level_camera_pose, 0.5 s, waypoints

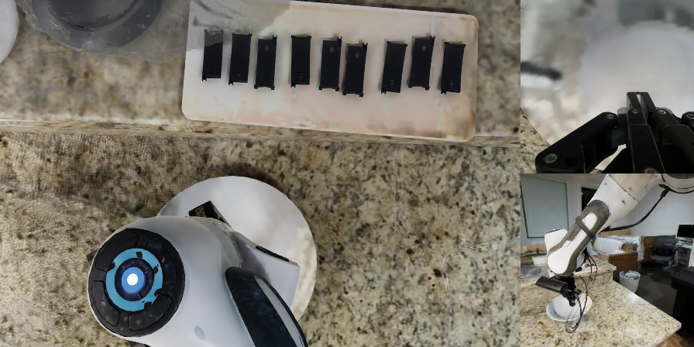R -30 769 -8, 16 99 3, -44 5 90, 8. Camera 803, -1 99 12, 100 1 0
R492692248516599503456505590008

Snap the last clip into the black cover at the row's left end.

R494691247449582475457500590007
